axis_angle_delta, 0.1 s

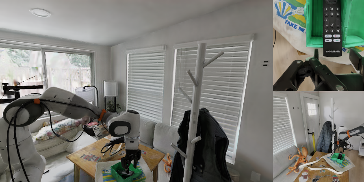R 439 -223 102, -2 0 -100, 100 0 -2, 59. Camera -54 -728 668, 71 69 -15, 70 -71 3

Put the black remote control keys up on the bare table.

position: -0.1 0.0 -1.9; rotation: -0.42 -0.86 0.28 0.7; gripper: 5.9
